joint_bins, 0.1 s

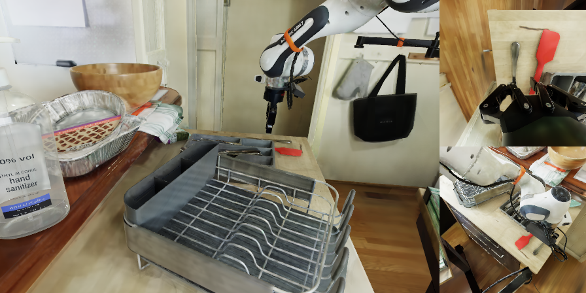R joints -30 47 -6 -85 9 133 -56, 593 -403 60, 3 3 -100, -27 96 2, 40. Camera 381 608 451, 35 -84 -43, -92 -40 3

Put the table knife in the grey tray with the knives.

128 129 128 129 128 128 128 122
